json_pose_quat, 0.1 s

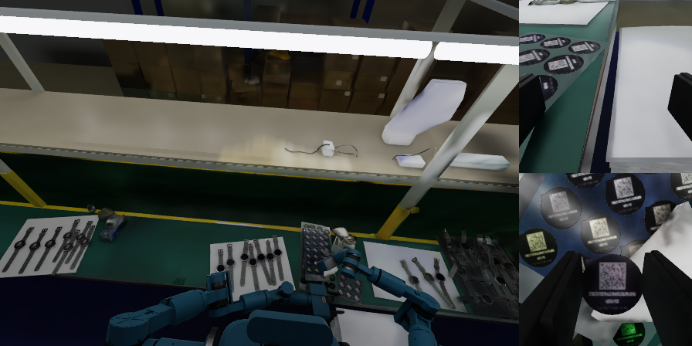R 511 -250 65, 28 18 -94, 54 -84 0, 32. L 345 -317 15, 10 -96 -27, -99 -10 -1, 72. Camera -73 59 1272, 70 5 -71, 9 -100 3
{"right": {"position": [0.511, -0.250, 0.065], "rotation": [0.048, -0.945, -0.280, -0.164], "gripper": 0.032}, "left": {"position": [0.345, -0.317, 0.015], "rotation": [0.404, 0.590, -0.535, 0.450], "gripper": 0.072}}

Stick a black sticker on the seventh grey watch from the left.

{"right": {"position": [0.522, -0.185, 0.070], "rotation": [0.056, -0.939, -0.292, -0.173], "gripper": 0.021}, "left": {"position": [0.344, -0.315, 0.011], "rotation": [0.403, 0.592, -0.538, 0.445]}}
